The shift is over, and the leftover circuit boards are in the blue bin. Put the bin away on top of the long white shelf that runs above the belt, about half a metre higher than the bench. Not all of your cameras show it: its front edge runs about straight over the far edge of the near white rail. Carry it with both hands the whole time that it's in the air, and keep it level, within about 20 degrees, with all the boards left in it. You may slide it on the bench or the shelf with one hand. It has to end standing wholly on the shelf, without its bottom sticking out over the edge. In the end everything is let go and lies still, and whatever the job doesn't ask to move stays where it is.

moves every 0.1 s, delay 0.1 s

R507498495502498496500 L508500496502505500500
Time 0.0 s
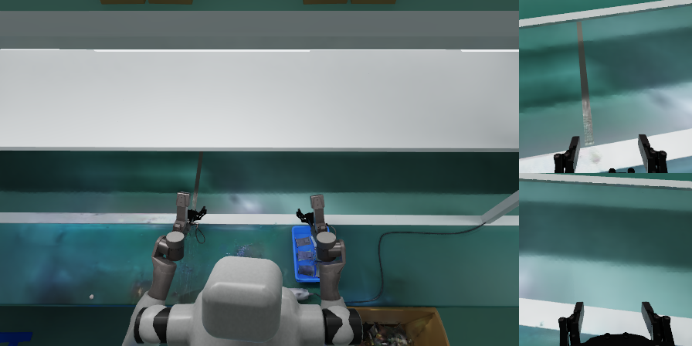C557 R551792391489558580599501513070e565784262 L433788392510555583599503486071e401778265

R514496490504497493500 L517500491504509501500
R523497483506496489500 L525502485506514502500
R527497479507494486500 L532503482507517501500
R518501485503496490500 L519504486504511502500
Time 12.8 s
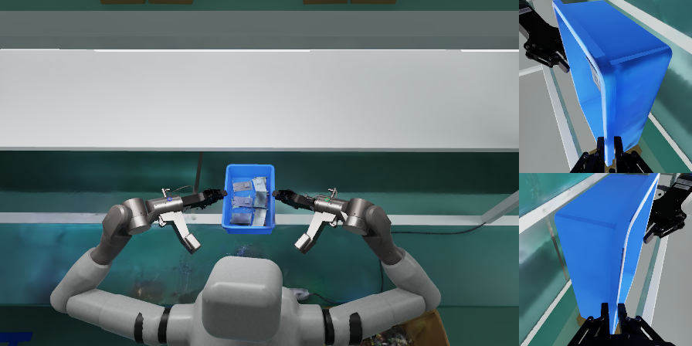C557 R511708363419538545459409502010e615732295 L474708363582537543459591499011e368730294

R499443500 L501443500
R498436500e488466535 L501436500
R498435500e489459529 L501436500e511463531
R499440510 L502441511e512459528
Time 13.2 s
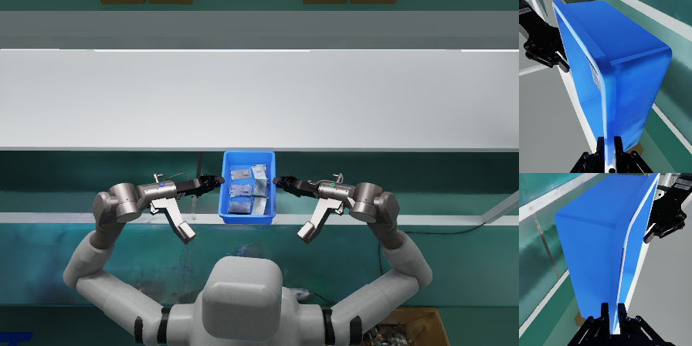C557 R511688363419538544459409502010e611725309 L474687364582538543459591499011e373725308

R498445520 L501445521
R498466530 L501466531
R498483534e492479509 L501484535
R498495537e496481504 L500495537e506484507
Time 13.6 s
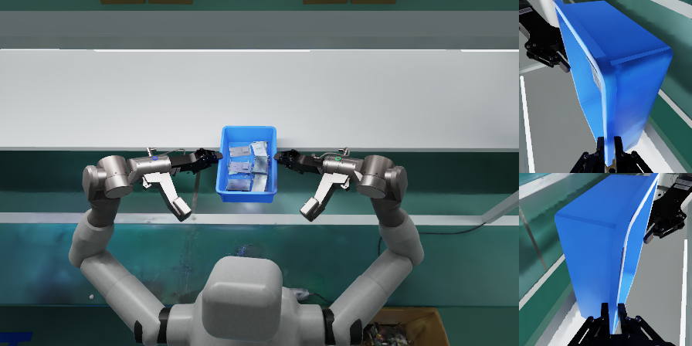C557 R511671372419537545459409500010e604714319 L474670373582536543459591501011e379713318

R499497523 L501497523e499482498
R498498523 L500499524
R497499531 L500500531
R498501537e492485506 L501502538
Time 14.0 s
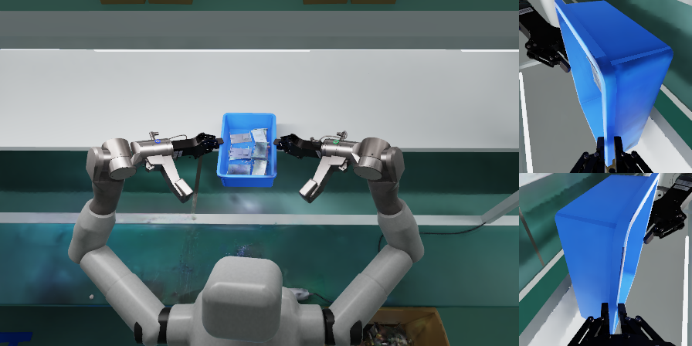C557 R511670384419537545459409500010e602709321 L474669384583536543459591501011e381708320

R498500524e500483498 L501501525e504486502
R500500524 L502501524e504484501
R498499530 L501500530
R498501537 L501502537
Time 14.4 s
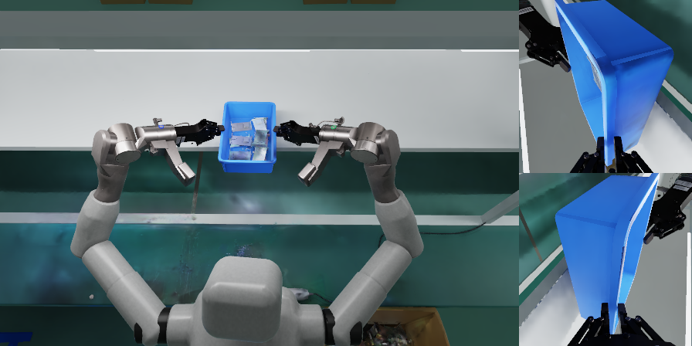C557 R511670395419537545459409500010e599704323 L474669396583536543460591501011e385704323

R499500525e492486504 L501501524
R498500525e491484503 L501501524e511487506
R499499531 L502501530e515484509
R499501537 L501502537
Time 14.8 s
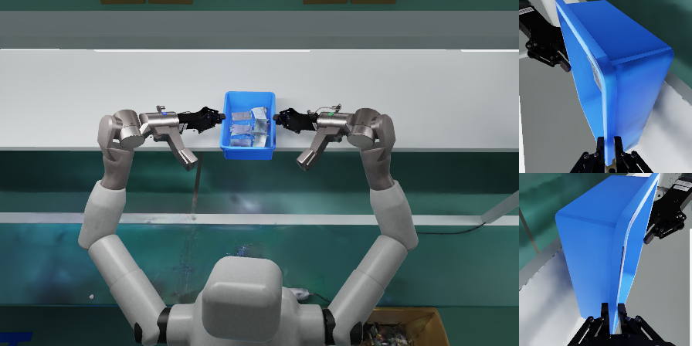C557 R511670409418537545459409500010e593699327 L474669410583536543460592501011e391700328

R499501525 L501502525
R499502524 L501504524
R498503527e481486507 L501505526
R498505528e480485507 L501506527
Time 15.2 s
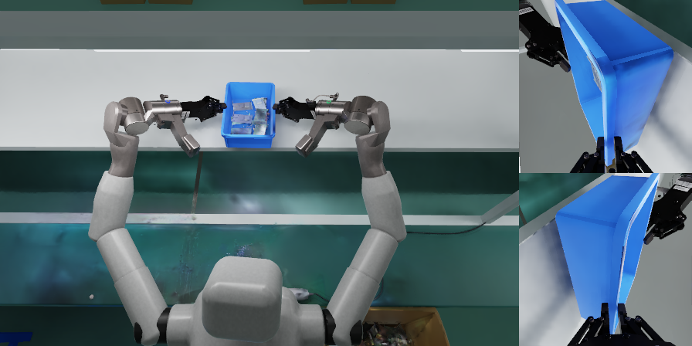C557 R511671418418537544459409500010e587696331 L474670419583536543459591501011e398696331

R499503522 L502504522e520486507
R499501516 L502503516e516487504
R499504511 L501505511
R499506508 L502508507
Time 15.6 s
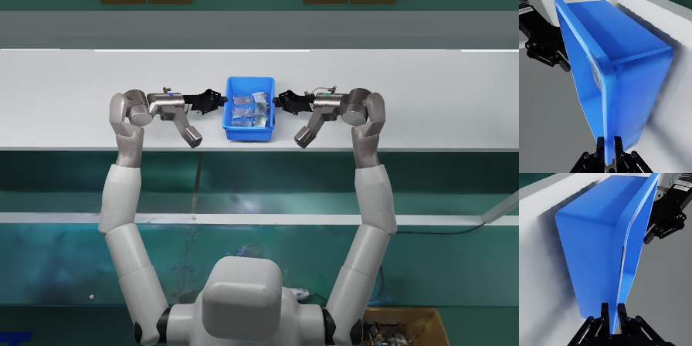C557 R512673427419537545459409501010e580693333 L474672428583536543460592500011e405693334

R499508506 L502509506
R499508505 L502509505
R499507505 L502508504
R499508503 L501509503
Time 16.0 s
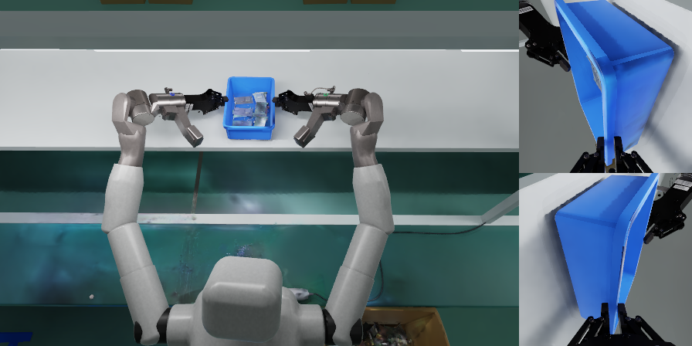C557 R512675429419537545459409501010e579693334 L475674430582536543460592500011e406693335

R499508502 L501510501
R499507501 L502508500
R499503500 L502504499
L502503499
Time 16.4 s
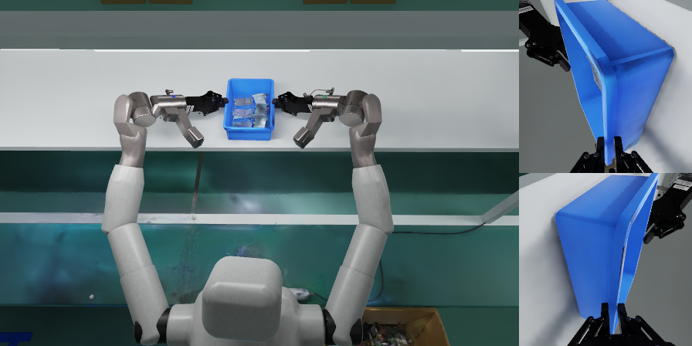C557 R512677430419537545459409501010e579694334 L474676431582536544460592500011e406694335

L502503499
L502502499
L502502499
L502502499
L502502499
L502502499
L502502499
L502502499
L502502499
L502502499
L502502500
R499501500500500499522 L502502500500501500522
R499501500500500500522 L502501499500501500522
R500501500500500500519 L501501500499500500518
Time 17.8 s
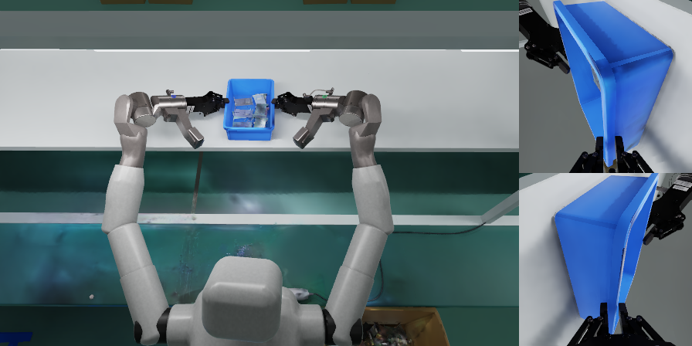C557 R511677429418537545459409500020e579694334 L475677430583536543460591501021e406694335

R503503502500501499505 L497502502
R503503502 L497500502
R503501502 L497499501
R503500501 L498499501
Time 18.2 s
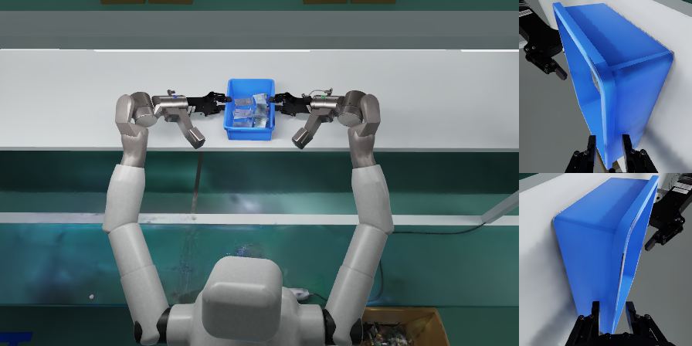C557 R511678429419537545459409500031e579694334 L476677430583537542459591500031e406694335

R502500501 L498499501
R508497497500500500511 L491496496500500500511
R515494493500500500511 L485492491501500500511
R525484486500500500522 L475483485501499500522
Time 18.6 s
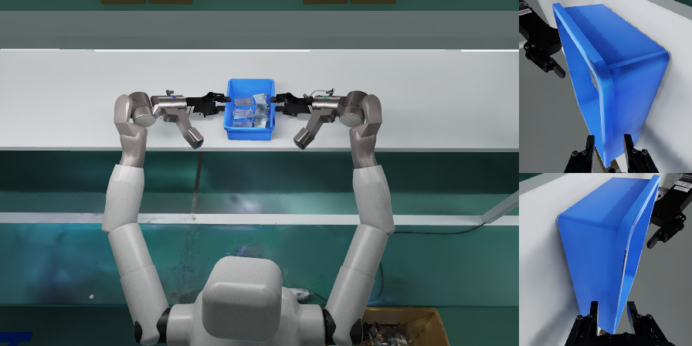C557 R513678429419538545458409501038e580694334 L474677429583537542459591500038e405694334

R530476479500500500516 L470478479500499500516
R526472479501500501524 L474474479501500500524
R519472480501501501516 L480474481501500500516
R509483488501500500510e509490491 L491483489501500499510
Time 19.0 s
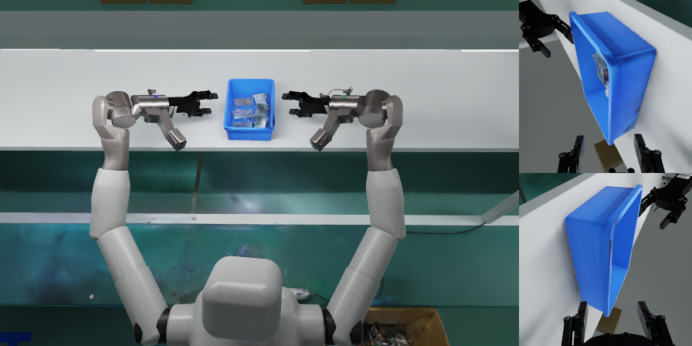C557 R522670421419538544459409502064e586692330 L464669422583537542459591500065e399692331

R503491495e505492494 L496492496e494494494
Le497496496
L497501501
R500498499
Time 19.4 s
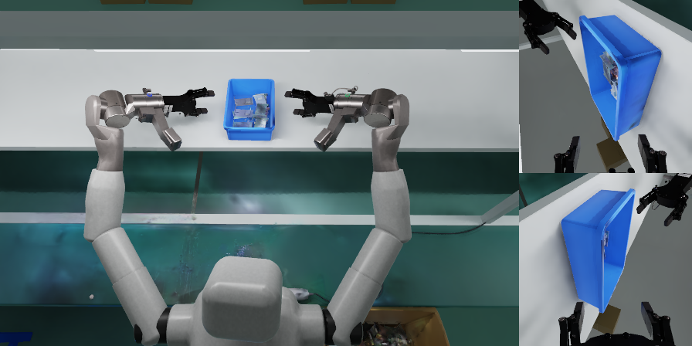C557 R524667419419538545458409501070e588690328 L463666420583536543460592501070e397691329

R500498499
hold
hold
hold
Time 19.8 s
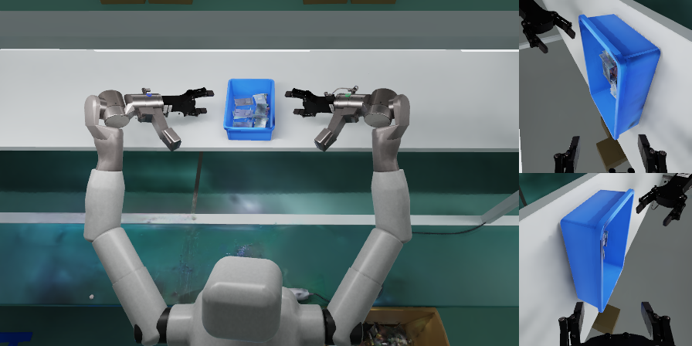C557 R524667419419537545459409500070e588690328 L462666420583536543460591500070e397690329

hold
hold
hold
hold
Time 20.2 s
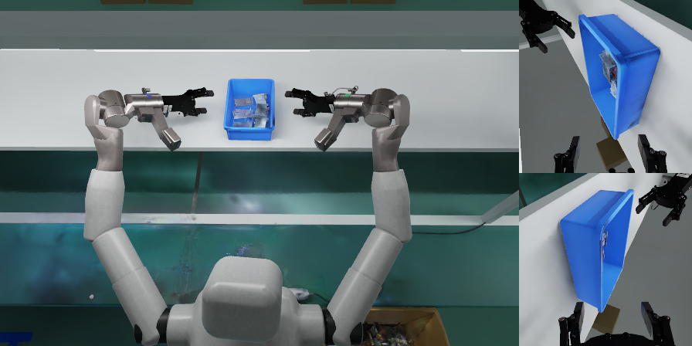C557 R524667419419537545459409500070e588690328 L462666420583536543460591500070e397690329

hold
hold
hold
hold
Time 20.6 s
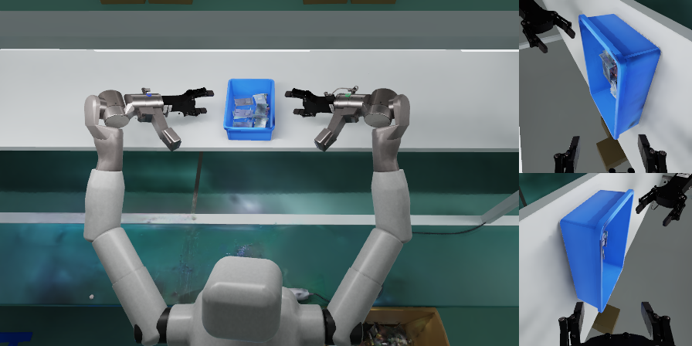C557 R524667419419537545459409500070e588690328 L462666420583536543460591501070e397690329

hold
hold
hold
hold
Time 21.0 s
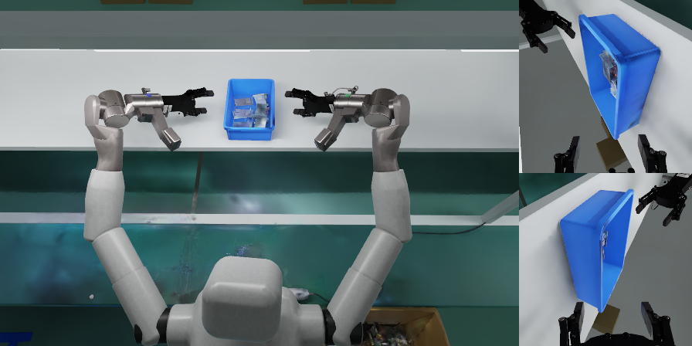C557 R524667419419537545459409500070e588690328 L462666420583536543460592501070e397690329

done
